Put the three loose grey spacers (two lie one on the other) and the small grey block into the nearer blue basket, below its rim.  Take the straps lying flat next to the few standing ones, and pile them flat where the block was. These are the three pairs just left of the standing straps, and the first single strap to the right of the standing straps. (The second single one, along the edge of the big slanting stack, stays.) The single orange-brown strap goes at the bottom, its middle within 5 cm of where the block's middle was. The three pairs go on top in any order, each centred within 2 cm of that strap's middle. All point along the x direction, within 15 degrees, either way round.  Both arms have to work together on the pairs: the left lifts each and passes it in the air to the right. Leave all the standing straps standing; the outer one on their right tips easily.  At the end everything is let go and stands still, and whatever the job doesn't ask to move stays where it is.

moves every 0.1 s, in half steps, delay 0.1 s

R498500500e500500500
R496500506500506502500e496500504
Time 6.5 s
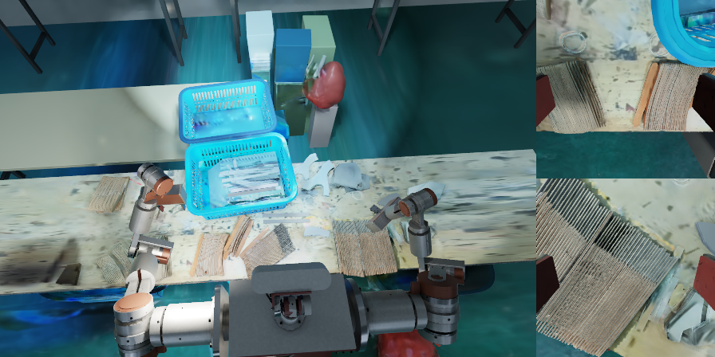C560 R611808374497596527575484564085e648797317 L397789381500600502600500506084e374776334

R492502508498510506500e492502506
R485504511498514508500e488502507
R479506513497520510500e481502511
R477508515495524510500e477504513
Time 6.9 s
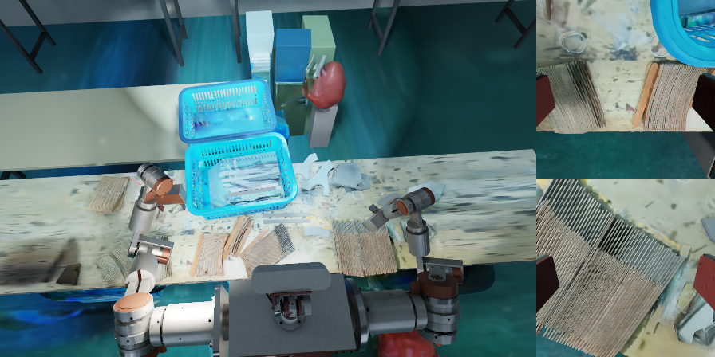C560 R608810375496597526582489555085e646798317 L397789381500600502600500506084e374776334

R473508519493528512500e475502517
R467510520493530512500e471502516
R463512520493534512500e469504516
R461514522491538514500e465504516
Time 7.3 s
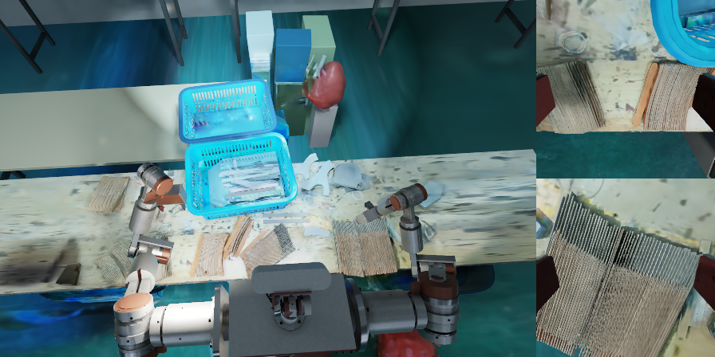C560 R602813379494597522594498534085e640799320 L397789381500600502600500506084e374776334

R457516524491538514500e463504516
R453518522491540514500e461504516
R451518521489542513500e459502518
R449518521489544511500e457500520
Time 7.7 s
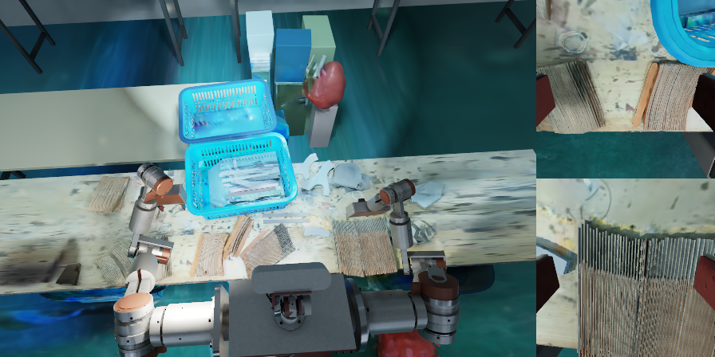C560 R593817383490598517600509503085e632800323 L397789381500600502600500506084e374776334

R447518521489546509500e455500520
R445520519487546509500e453500520
R441520517487548509500e451498519
R441518517488548507500e451496517
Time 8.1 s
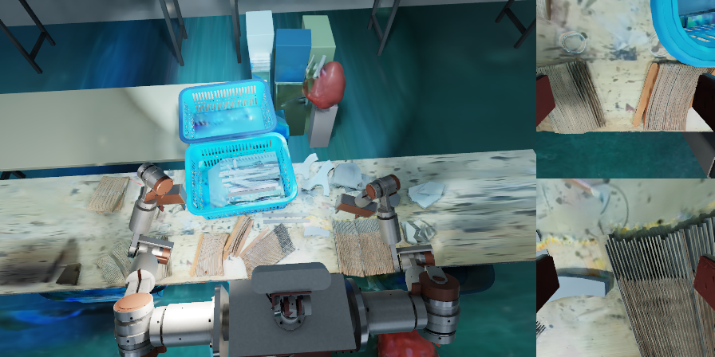C560 R581822387489599512593514466085e623800326 L397789381500600502600500506084e374776334

R441518515488546505500e451496517
R441518513488546503500e453494518
R441518511490546503500e453494516
R441518511490544501500e453494514
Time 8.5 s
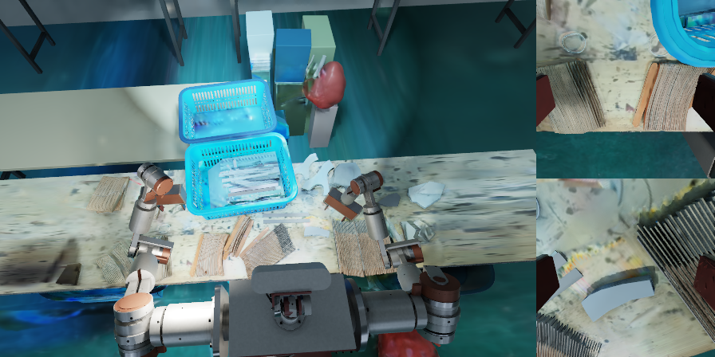C560 R571826389490599508577512437085e614799329 L397789381500600502600500506084e374776334

R443518509490544499500e453492514
R446514507492542500500e455492512
R448514505492540500500e457492510
R450514503494538498500e457492510
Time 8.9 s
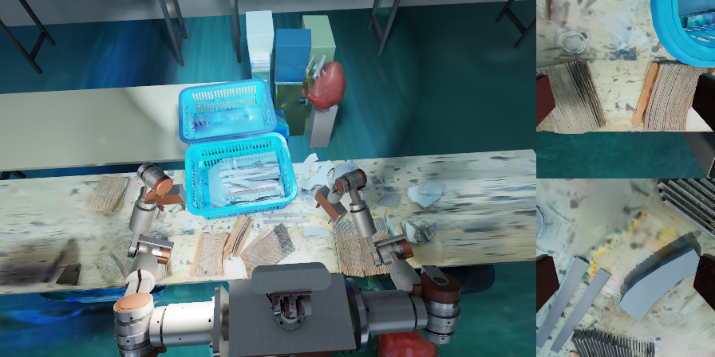C560 R558831390493600503548506413085e604798332 L397789381500600502600500506084e374776334

R454512502494536498500e462490508
R456510500494534498500e464490508
R460508500496532496500e466490506
R464506500498528496500e468490506
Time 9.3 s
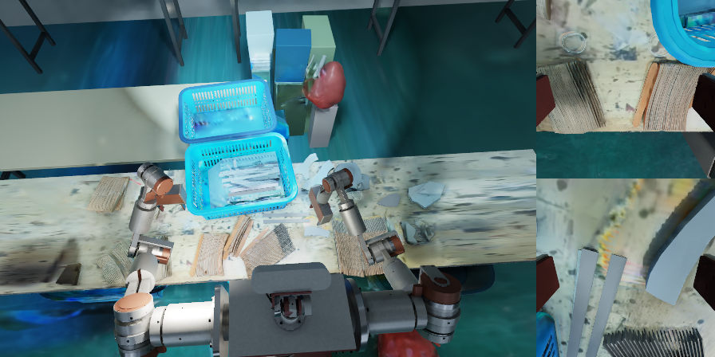C560 R551834390496600501526502404085e597797333 L397789381500600502600500506084e374776334

R468506500498524498500e472492504
R472506501498522498500e476492505
R476504501498520498500e480492505
R482502501498514498500e484492505
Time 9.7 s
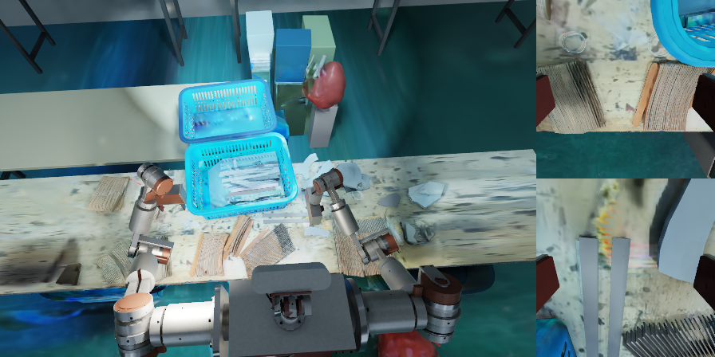C560 R545836390499600500508500400085e592796333 L397789381500600502600500506084e374776334

R488500501500510498500e488494503
R492498502500506500500e494496504
R496496502e496496504
R498496502
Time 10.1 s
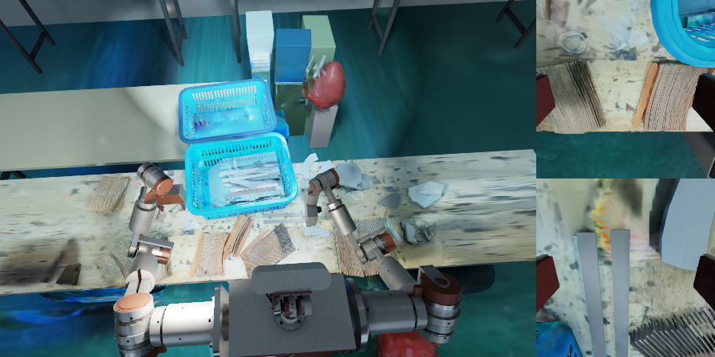C560 R543837390500600500502500400085e590795333 L397789381500600502600500506084e374776334

hold
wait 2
R500504502500500500488
R500508502500500500488
R500510502500500500495
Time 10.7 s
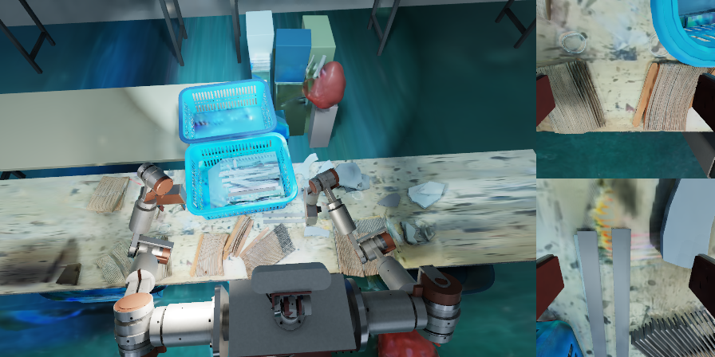C560 R542837390500600500502500400075e590795333 L397789381500600502600500506084e374776334

R500510502
R500506500
R500506500500502500487
R500506502500502500487
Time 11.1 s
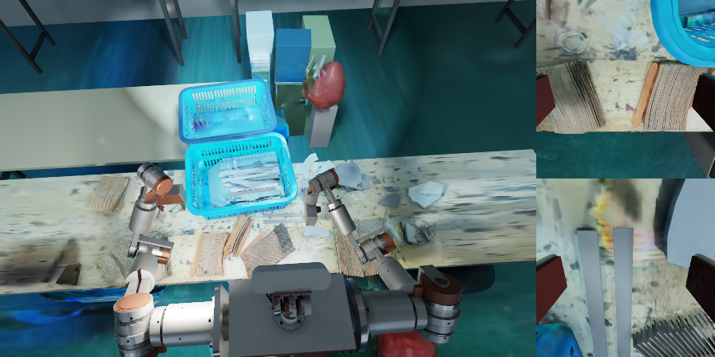C560 R542839390500600500502500400068e590795333 L397789381500600502600500506084e374776334

R500506502500500500494
R500504502
R500504500
R502506502
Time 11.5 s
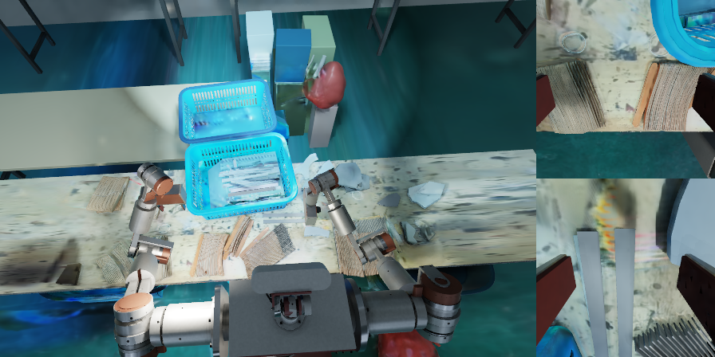C560 R542839391500600500502500400063e590795333 L397789381500600502600500506084e374776334

R502504502
R500502500500500500488
R500504500500500500488
R500504502500500500494
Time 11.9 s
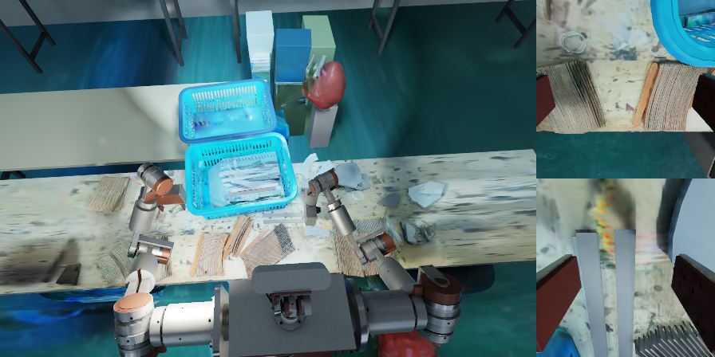C560 R542840391500600500501500400053e590795333 L397789381500600502600500506084e374776334

R500504502
R500504502
R500504502
R500506500e510498505
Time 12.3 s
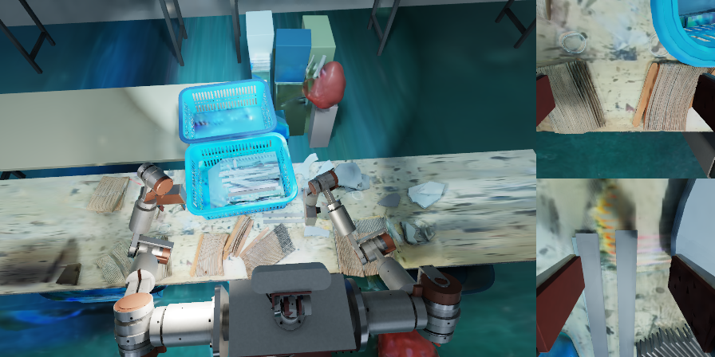C560 R542841391500600500501500400052e590796333 L397789381500600502600500506084e374776334

R500504500e510498505
R502502502
hold
hold
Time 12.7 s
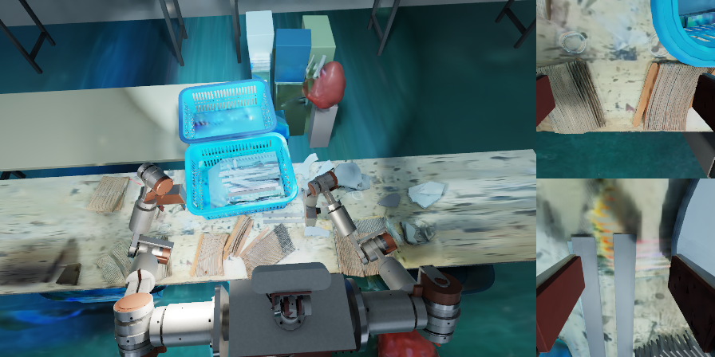C560 R543843391501600500502500400052e591796333 L397789381500600502600500506084e374776334

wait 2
R494504500500502500495
R488510499500502500495
R488512499500500500492
R492512500500500500492
R494516500500500500492
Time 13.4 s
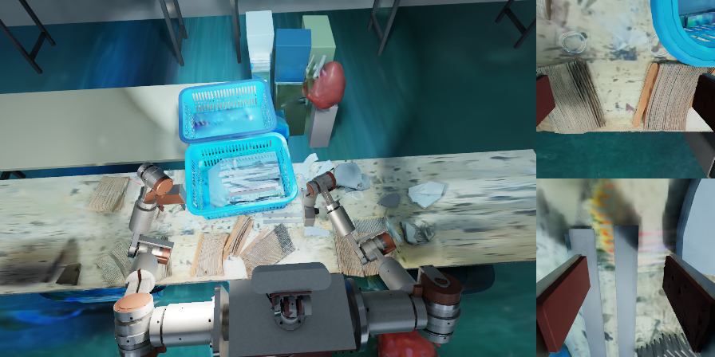C560 R541845391500600500501500400043e590796332 L397789381500600502600500506084e374776334

R494516500500500500492
R500520500500500500492
R504524502500500500493
R504522500
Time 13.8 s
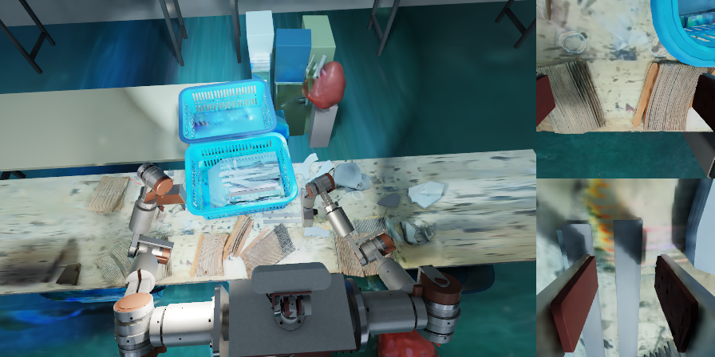C560 R540848391500600500501500400034e590796332 L397789381500600502600500506084e374776334

R502518500
R500510500
hold
R500500500500500500495
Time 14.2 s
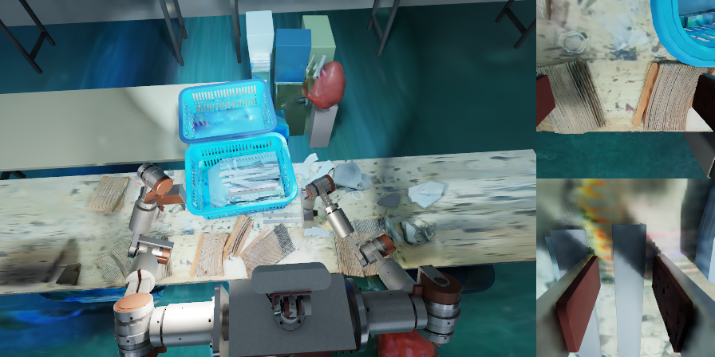C560 R540851392500600500501500400032e590797331 L397789381500600502600500506084e374776334

R500500500500500500495
R500500500500500500492
R500500498500500500492
R500500500500500500492
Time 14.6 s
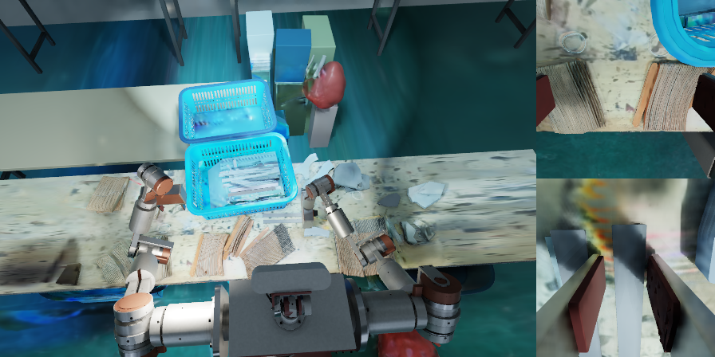C560 R540851391500600500501500400024e590797331 L397789381500600502600500506084e374776334

R500500500500500500492
R500500500500500500492
R500500500500500500493
R500500500500500500494
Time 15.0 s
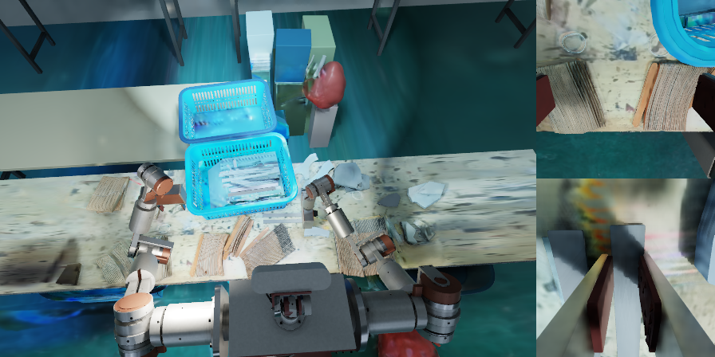C560 R540851391500600500501500400012e590797331 L397789381500600502600500506084e374776334

R500500500500500500495
R500500500500500500495
R500500500500500500495
hold
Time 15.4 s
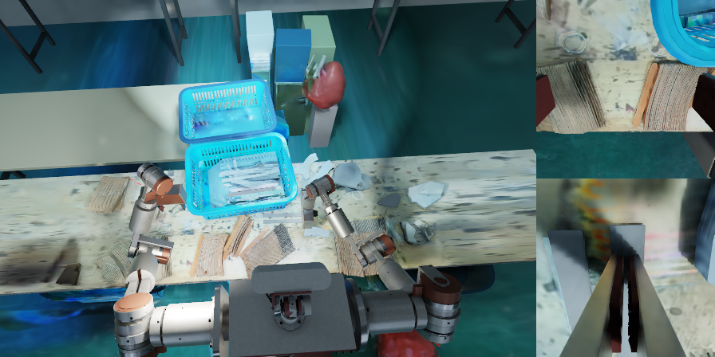C560 R540851391500600500501500400001e590797331 L397789381500600502600500506084e374776334

hold
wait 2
R498488500
R496476502
R494480502
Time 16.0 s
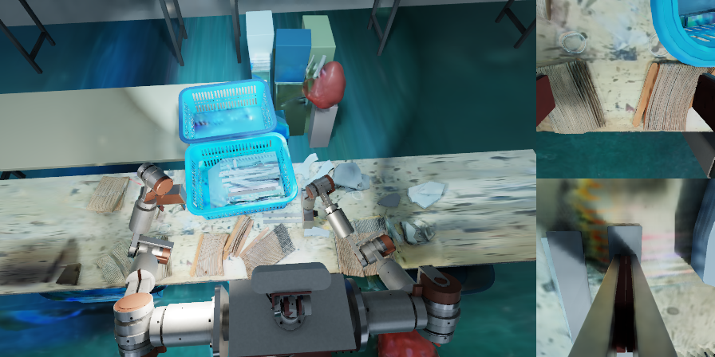C560 R540849391500600500501500400000e590797331 L397789381500600502600500506084e374776334

R496480502
R498478500
R504478498
R508478496
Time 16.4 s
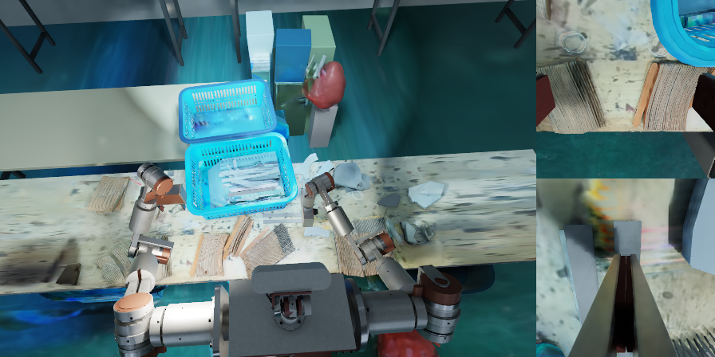C560 R540845391500600500501500400000e590796333 L397789381500600502600500506084e374776334

R509482490
R509486486e518504501
R509488484e518504501
R511486487
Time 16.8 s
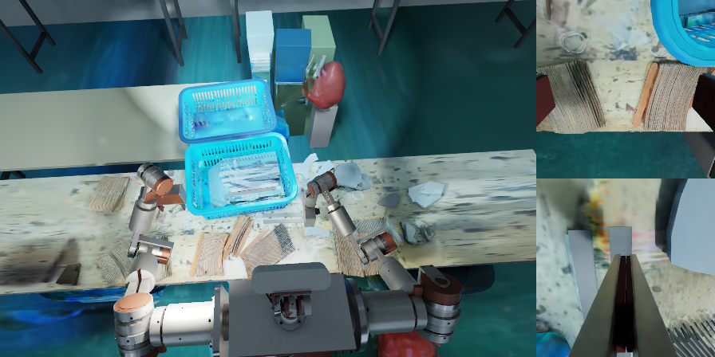C560 R542841389500600501501501400000e591796333 L397789381500600502600500506084e374776334

R506490492
R502498498
hold
hold
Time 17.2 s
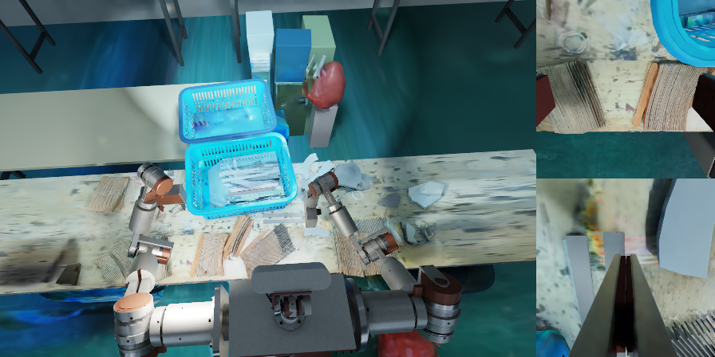C560 R543840388501600501501501400000e593796333 L397789381500600502600500506084e374776334

R500500500500500500530
R500500500500500500530
R500500500500500500516
hold
hold
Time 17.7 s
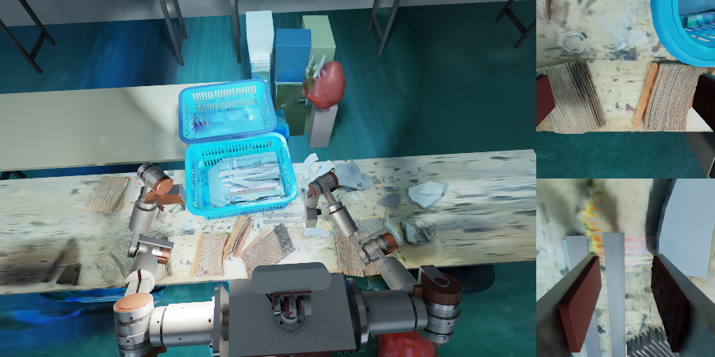C560 R543840388501600501501501400030e593796333 L397789381500600502600500506084e374776334

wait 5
R496510504
R492522506
R494516504
R496514504
R496520506
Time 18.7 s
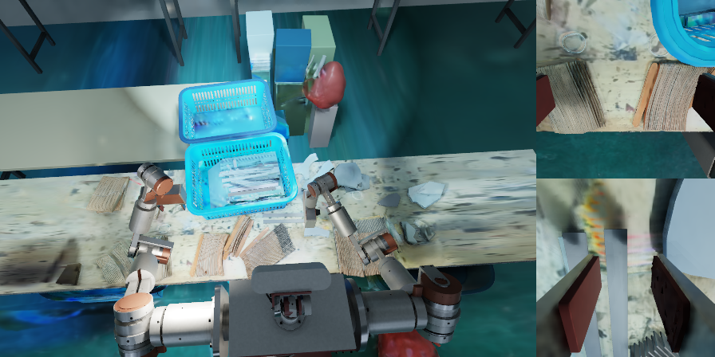C560 R542843389500600500501500400030e592796332 L397789381500600502600500506084e374776334

R494524506
R494524506
R496524506
R496524504
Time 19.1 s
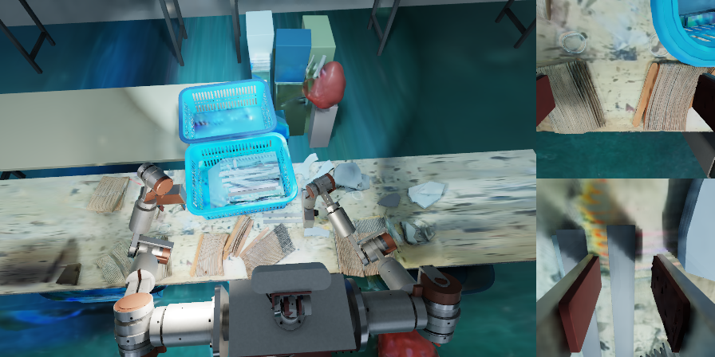C560 R541848390500600500500500400030e591796332 L397789381500600502600500506084e374776334

R500522502
R502518502
R502510500
hold
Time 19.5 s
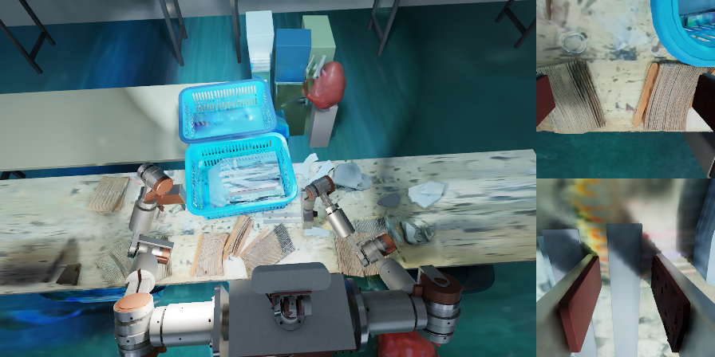C560 R540852391500600500501500400030e591797331 L397789381500600502600500506084e374776334

R500500500500498500495
R500500500500498500495
R500500500500500500492
R500500500500500500492
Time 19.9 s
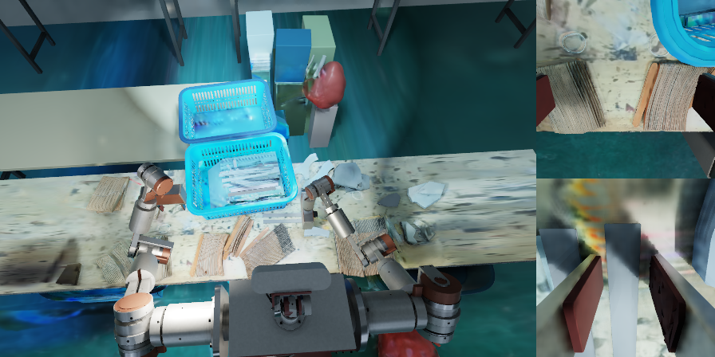C560 R540852391500600500501500400026e591797331 L397789381500600502600500506084e374776334

R500502500500500500492
R500500500500500500492
R500500500500500500492
R502500500500500500492
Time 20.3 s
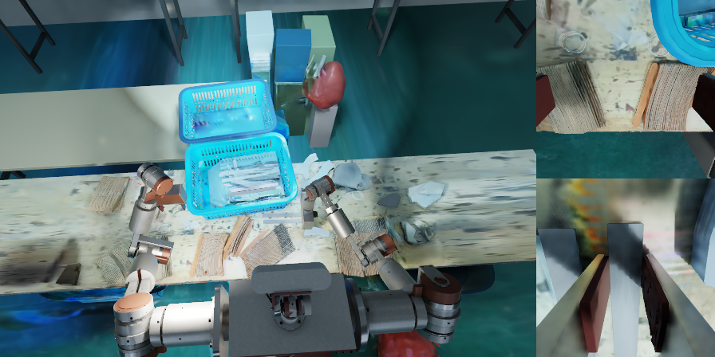C560 R540852391500600500501500400018e591797331 L397789381500600502600500506084e374776334

R500498500500500500495
R500500500500500500495
R498488502500500500506
R498476502
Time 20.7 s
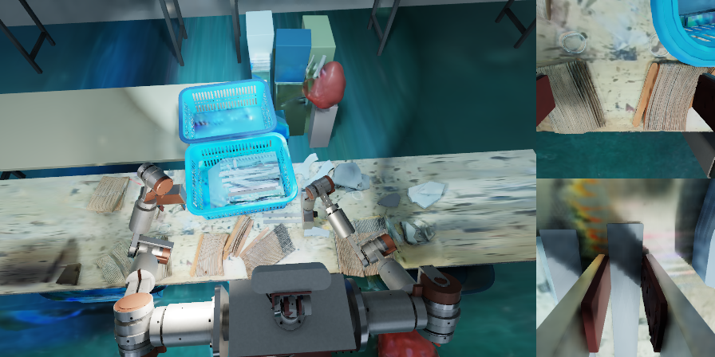C560 R540852390500600500501500400018e591797331 L397789381500600502600500506084e374776334

R498480502
R498480500
R498478498
R502478498
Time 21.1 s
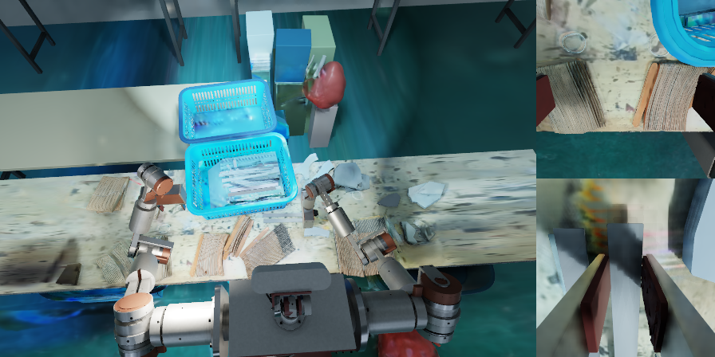C560 R540848391500600500502500400018e591796332 L397789381500600502600500506084e374776334

R506478498
R510482493
R511486485
R509486484
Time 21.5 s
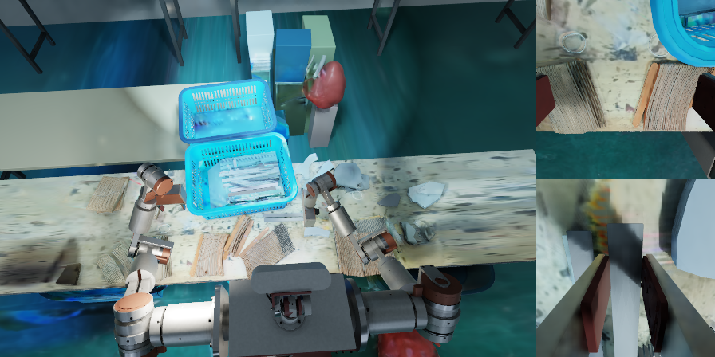C560 R542843389500600501502501400018e592796333 L397789381500600502600500506084e374776334

R509484486
R506490492
R502498496
hold
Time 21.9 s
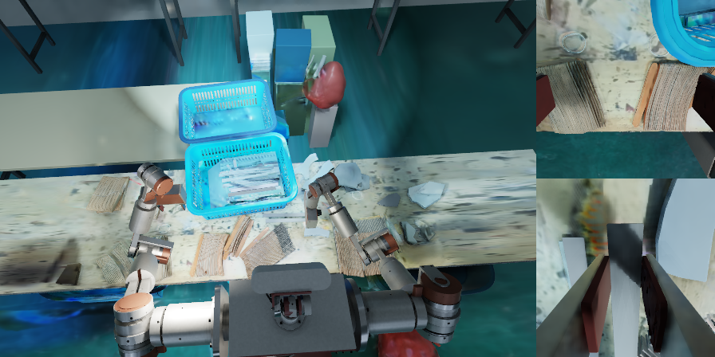C560 R543841388500600501502501400018e593796333 L397789381500600502600500506084e374776334

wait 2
R498474502500498502500e498492508
R492412508504492504500e493476528
R488348505510484507500e485454549
R492312496514478507500e483440559
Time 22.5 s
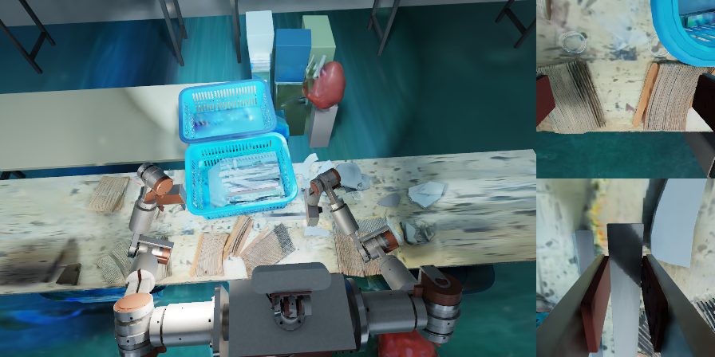C560 R542824388498600503507503400018e592791338 L397789381500600502600500506084e374776334

R503312484514476505500e481434561
R511344477512478503500e483440551
R511404481510486501500e490462532
R504462492504496500500e495484512
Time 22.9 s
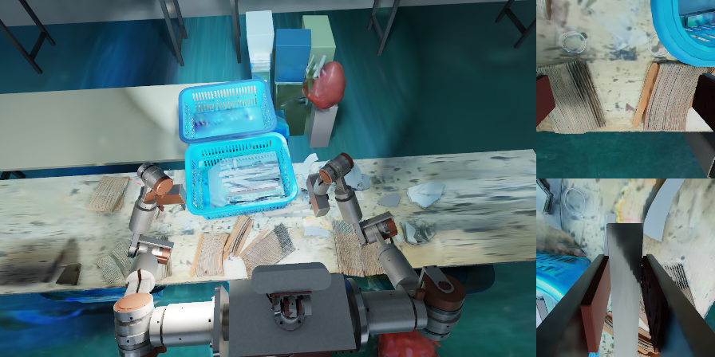C560 R544792384494599512521512403018e589781347 L397789381500600502600500506084e374776334

R500492498
hold
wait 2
R494502506e496498500
R475504525502502502500e488494501
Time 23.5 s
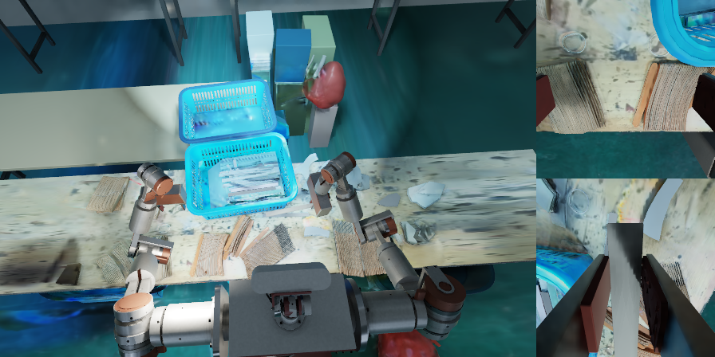C560 R543792384494599511521512403018e587779348 L397789381500600502600500506084e374776334

R450508545502502506500e474486505
R429512562502504508500e462478506
R416520576504506506500e452470505
R410528579504504504500e446466505
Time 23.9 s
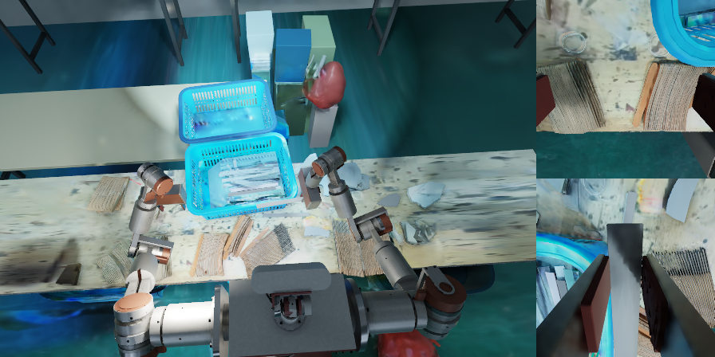C560 R532794395490599512518514403018e582776349 L397789381500600502600500506084e374776334

R410534577506504502500e442464503
R414540574506504500500e442464501
R422544564508502498500e446464499
R433544553508500496500e452468495
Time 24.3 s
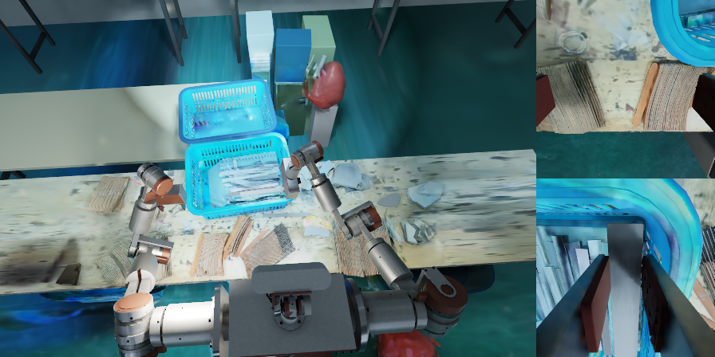C560 R511803413490598517515519403018e570769349 L397789381500600502600500506084e374776334

R448540539506498494500e458470496
R463530526506498494500e468478496
R477516515e482488497
R492506506e492496498
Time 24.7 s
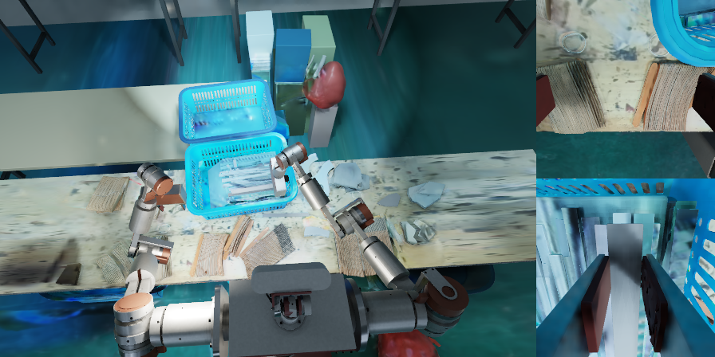C560 R504810419493597521516522404018e563764349 L397789381500600502600500506084e374776334

hold
hold
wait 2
R500508500
R500516500
